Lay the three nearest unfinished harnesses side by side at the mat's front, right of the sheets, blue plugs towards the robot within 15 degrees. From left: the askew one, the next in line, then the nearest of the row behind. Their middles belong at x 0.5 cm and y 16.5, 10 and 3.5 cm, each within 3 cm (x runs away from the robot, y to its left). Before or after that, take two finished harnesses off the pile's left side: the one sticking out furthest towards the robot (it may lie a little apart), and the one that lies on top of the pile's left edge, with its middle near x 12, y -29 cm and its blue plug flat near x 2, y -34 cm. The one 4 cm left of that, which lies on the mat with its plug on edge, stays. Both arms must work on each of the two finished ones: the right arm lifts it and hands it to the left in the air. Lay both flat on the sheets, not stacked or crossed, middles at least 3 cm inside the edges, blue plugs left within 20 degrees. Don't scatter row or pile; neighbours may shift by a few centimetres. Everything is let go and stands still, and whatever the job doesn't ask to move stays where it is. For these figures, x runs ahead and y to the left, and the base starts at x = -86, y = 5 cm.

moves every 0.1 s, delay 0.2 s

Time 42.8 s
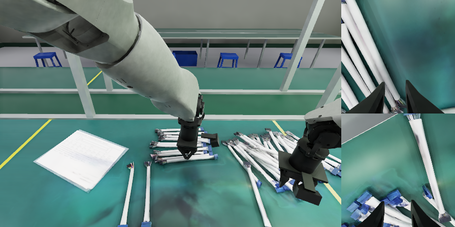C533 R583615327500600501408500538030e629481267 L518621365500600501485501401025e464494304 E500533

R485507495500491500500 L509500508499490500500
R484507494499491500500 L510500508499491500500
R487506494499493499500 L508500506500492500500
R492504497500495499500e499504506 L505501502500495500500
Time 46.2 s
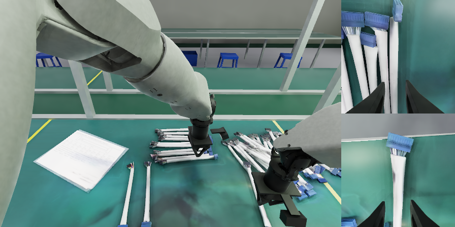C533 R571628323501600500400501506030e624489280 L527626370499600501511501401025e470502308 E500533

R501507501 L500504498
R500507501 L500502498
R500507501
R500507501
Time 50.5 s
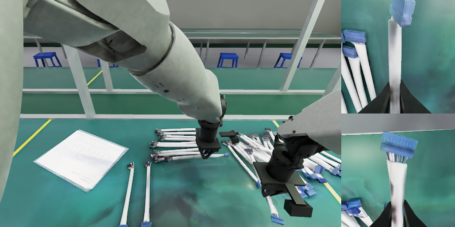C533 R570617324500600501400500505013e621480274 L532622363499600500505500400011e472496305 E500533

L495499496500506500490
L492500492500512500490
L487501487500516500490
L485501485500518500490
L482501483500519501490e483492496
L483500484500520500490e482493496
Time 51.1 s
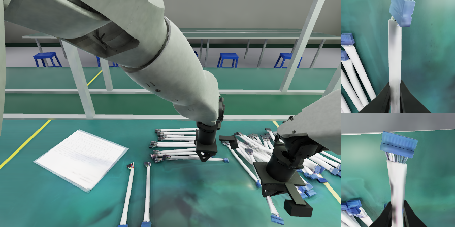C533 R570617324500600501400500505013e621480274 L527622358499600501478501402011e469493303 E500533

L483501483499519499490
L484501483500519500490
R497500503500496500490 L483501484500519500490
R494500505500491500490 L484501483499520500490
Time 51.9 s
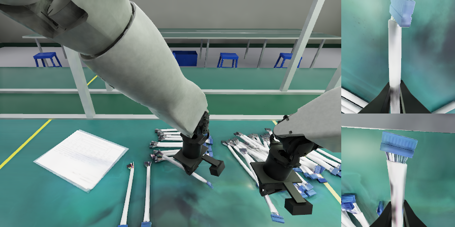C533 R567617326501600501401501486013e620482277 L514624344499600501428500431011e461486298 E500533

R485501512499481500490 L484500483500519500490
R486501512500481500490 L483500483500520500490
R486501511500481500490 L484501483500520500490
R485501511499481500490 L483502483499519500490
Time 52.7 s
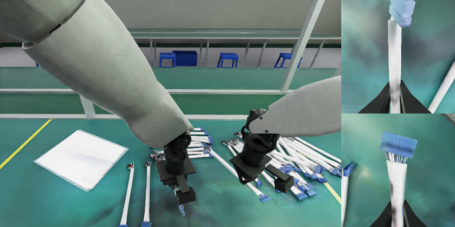C533 R555618335499600499424499435013e617488285 L502625332500600502402500482011e453481294 E500533

R483497514501480499490 L493517492499511500490
R484500511499481500490e475495510 L497521495499506500490
R488503510499482500490e466489509 L499520495499503500490
R486501514501479498490 L499515497
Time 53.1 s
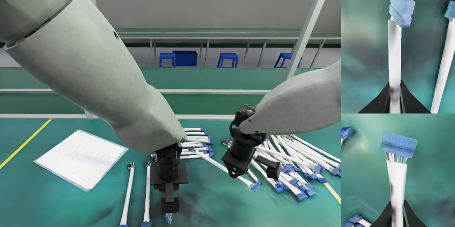C533 R550617339499600499444499417013e609487289 L499630330500600501400500497011e452483295 E500533

R480496514501479499490 L499508499500500500516
R483498514501480500490e465491506 L500504499500500501516
R486502512500481500490e463490506 L500491500500502501515e506491493
R486501512501479498490 L500480500500503500505e503484487
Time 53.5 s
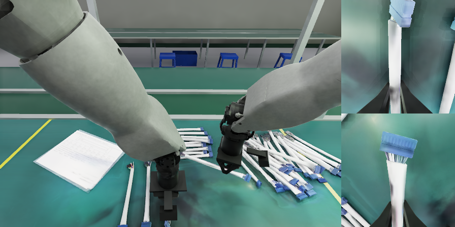C533 R544616344498600500466499406013e600485291 L499633329500600501400500497023e452484296 E500533

R480497513501480499490 L501467504501506500505
R484499512500482499490 L501463505502510500500
R490501508500488500490 L501472505501508500500
R490502507500488500490 L501473506501509499505
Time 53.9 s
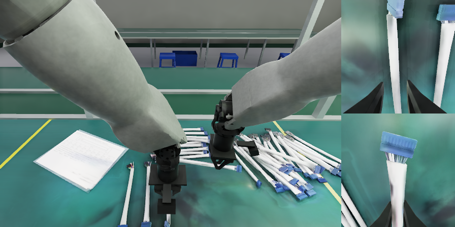C533 R538616349500600501495501400013e590484294 L499621330499600502400499507029e452478290 E500533

R488501508500485500490e476497503 L502469507502513500505
R490501507500488499490e475496502 L502475506502510499500
R488500508500486498490 L503477510502512499500e483496492
R486499510500482499490 L503479512502516499500
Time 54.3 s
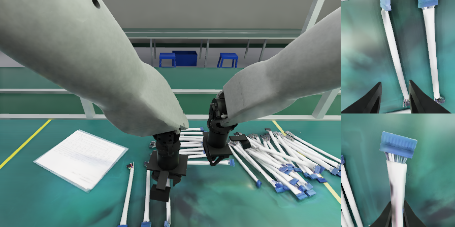C533 R535617352499600500511500401013e586484295 L500612332500600504402499521033e448474286 E500533

R485499514501481500490 L504487514501517498505
R484501511500481500490e476502504 L503494514501517499505
R483501509499480500490e473501504 L504499514501517499500
R484501509500482499490 L503501511500515499500
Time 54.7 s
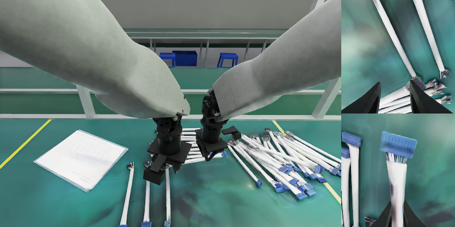C533 R530616356499600501535501406013e579484296 L501605338502600507411499545037e441474284 E500533

R490501507500488499490 L502501508500510499500
R493502505500491499490 L502501507500509499500
R493501505500491499490 L503501506500510499500e503501502
R493500505500491500490 L502501507500509499500e508499501
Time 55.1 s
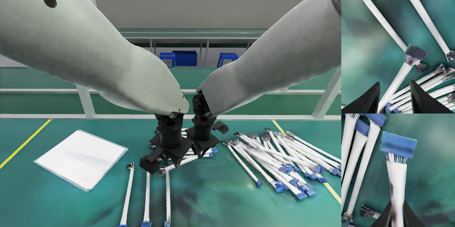C533 R526616359499600501553501415013e572485297 L502605341504600507421499561037e437478287 E500533

R493501503500493500490 L500501507501507501500
R493501503499493500490e488501501 L502499507501507500500
R492501504499492499490e486501501 L503500506500508499500
R492501504500492499490 L501501506500507500500e513495499
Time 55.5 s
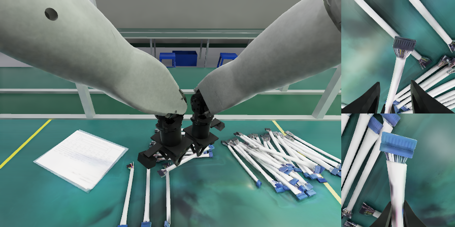C533 R523615361498600500563501422013e570486298 L504604344506600508430499572037e438478288 E500533

R496501501500496499490 L499503502499503500500e516493497
R498502499 L499501502
R499501500 L506497500
hold
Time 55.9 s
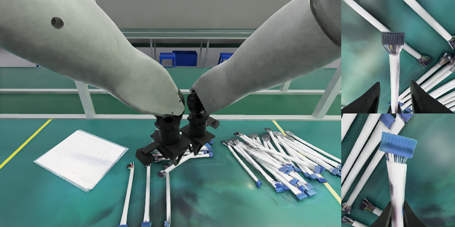C533 R522616362499600500567501425013e568486298 L503606345506600506434500575037e440478288 E500533

hold
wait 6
L500508503500499500496
L501516506
L501521505499499500495e519505509
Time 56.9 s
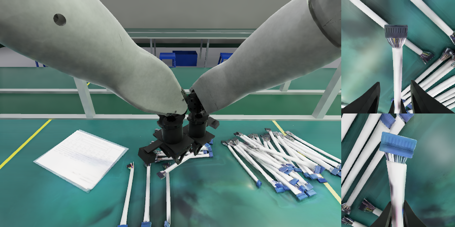C533 R522616362500600500567500425013e568486298 L504605346507600507433499575035e442478289 E500533

L501526500e524504509
L502521498
L505516498
L502509498500500500469
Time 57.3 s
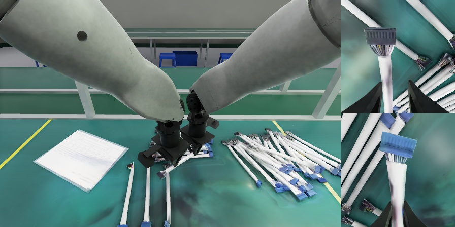C533 R522616362500600500567500425013e568486298 L504614347506600507433499574031e446480291 E500533

L501504499500500500469e507499500
L500501499500500500484e506497499
L499501499500500501489
L499500500500500501489
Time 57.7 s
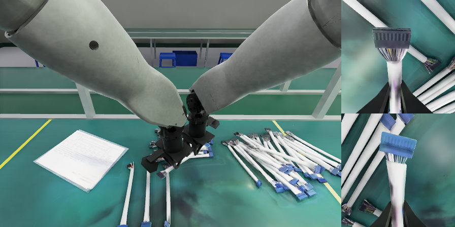C533 R522616362500600500566500425013e568486299 L505616347508600505433501574013e448481293 E500533

L499500500500501500489
R500499499500500500517
R500500499500500500517
R500500500500500500515
hold
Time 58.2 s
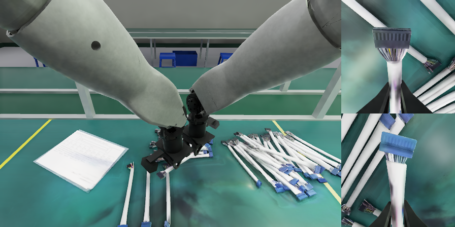C533 R522616362500600500567500425027e568486299 L505616347507600506433501574013e449480292 E500533

hold
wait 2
R506489504 L500503500
R511479508500502500500 L500506500
R517481507501510500500e507488490 L494505503500495500490e509498499
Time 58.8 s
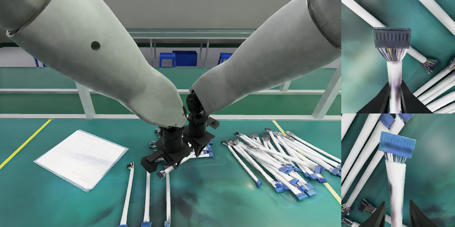C533 R522616362500600499567500426029e568485298 L504616347507600506433501574013e449480293 E500533

R522488506502517501500e509489491 L487504505500490500490e509496497
R526497501501519500500 L481503509500485501490
R523501497500519501500 L480500512501482500490
R523503497500520500500 L478500513501481499490
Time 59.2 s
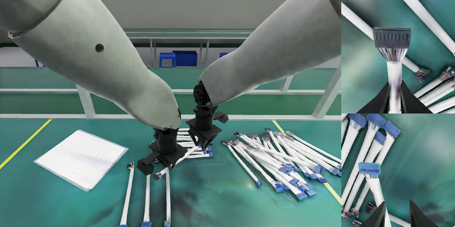C533 R530610364501600501552500415029e571482295 L499618348505600506424500565013e450480292 E500533

R524504497500521500500 L474501513501481499490
R524502497500521500500 L475502513501481499490
R524502497500520501500 L476501514501481499490
R524502498500520500500 L476502513501481499490
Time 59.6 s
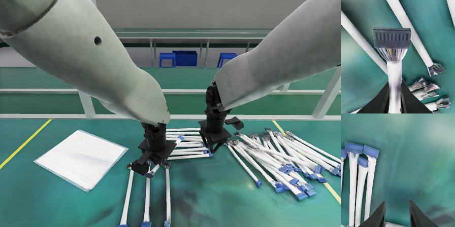C533 R540612362501600500521500402029e577482294 L488619354504600508408500539013e449480292 E500533

R524502497500521500500 L476502513501481499490
R523502497500520500500 L475503513501480500490
R524502496500520501500 L476502514501480500490
R525503498501521500500 L477503513501481500490
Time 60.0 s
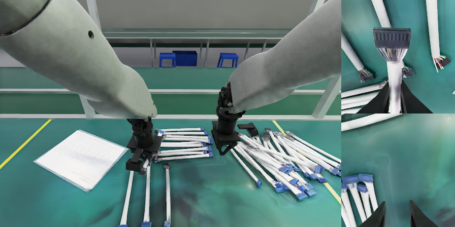C533 R548613361501600500496500400029e582481293 L478619359501599511401500514013e447480292 E500533

R524503497500521500500e511498496 L476504512501481499490
R523502496500520500500e510498496 L476505512501481499490
R523502497500520500500 L475505512500481500490
R523502497500520501500 L475504512500481500490
